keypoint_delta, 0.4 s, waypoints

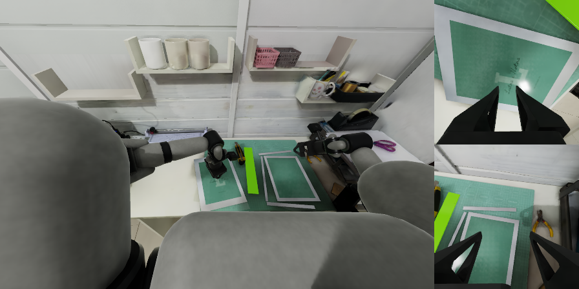R 440 500 460, -11 79 60, 98 0 17, 90. L 5 577 358, 8 100 4, 47 0 -88, 32. Base. Camera 626, 1 72 70, 100 -1 0

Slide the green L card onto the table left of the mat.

R500500500504500501496500499 L502505502494500502499500494
